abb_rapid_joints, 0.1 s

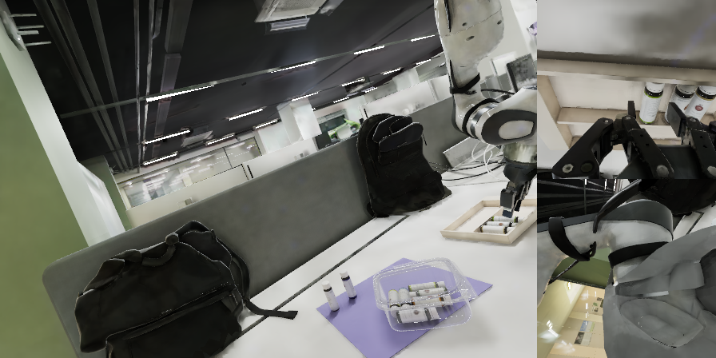R joints -14 35 -17 -130 107 160 -128, 429 -300 45, 41 -2 -91, 5 100 0, 40. Camera 48 597 431, 89 -46 -5, -44 -81 -37
MoveAbsJ [-14.0,34.8,-17.4,-129.7,106.6,159.5,-128.4], vmax, fine, tool0;
g_MoveTo 39.8;

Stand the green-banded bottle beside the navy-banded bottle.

MoveAbsJ [-14.4,39.5,-17.3,-126.4,111.0,157.6,-132.5], vmax, fine, tool0;
g_MoveTo 40.4;
